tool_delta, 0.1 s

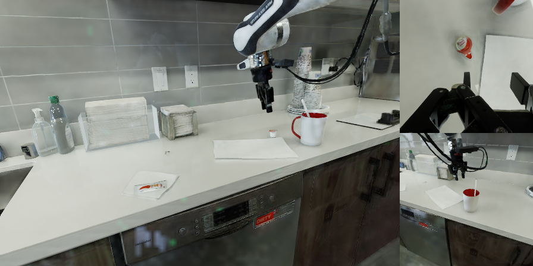R 261 179 834, 20 98 2, 2 2 -100, 54. Camera 314, -1 31 95, 100 5 0

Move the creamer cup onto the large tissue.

R519468553498501499499
